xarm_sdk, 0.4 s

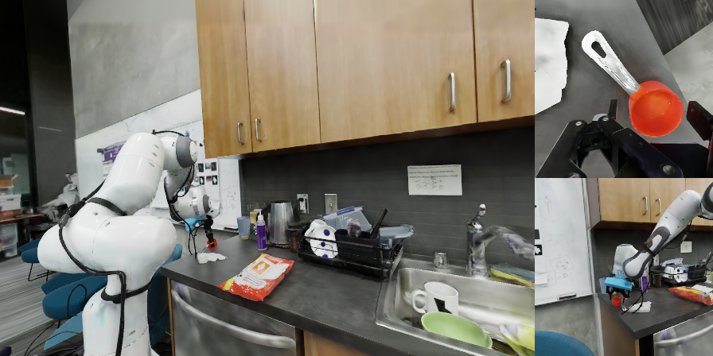R 600 419 162, 29 8 -95, 52 82 23, 76. Camera -175 -526 524, 82 57 -2, 57 -82 -6
arm.set_servo_cartesian([600.1, 418.7, 161.7, 166.6, 11.1, 145.0])
arm.set_gripper_position(731)

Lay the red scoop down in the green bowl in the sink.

arm.set_servo_cartesian([600.6, 418.9, 161.7, 166.4, 11.2, 144.9])
arm.set_gripper_position(348)
